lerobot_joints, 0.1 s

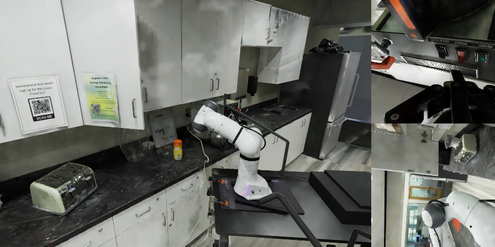R joints -21 68 -61 -133 -138 84 -108, 18 -669 370, 16 -80 58, 86 40 31, 0. Camera 302 1081 883, 6 -94 -33, -100 -7 0
{"j1.pos": -21.2, "j2.pos": 67.7, "j3.pos": -61.4, "j4.pos": -132.9, "j5.pos": -138.2, "j6.pos": 83.5, "j7.pos": -108.0, "grip.pos": 0}

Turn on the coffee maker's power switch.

{"j1.pos": -21.1, "j2.pos": 67.7, "j3.pos": -61.4, "j4.pos": -130.9, "j5.pos": -138.5, "j6.pos": 85.3, "j7.pos": -109.8, "grip.pos": 0}
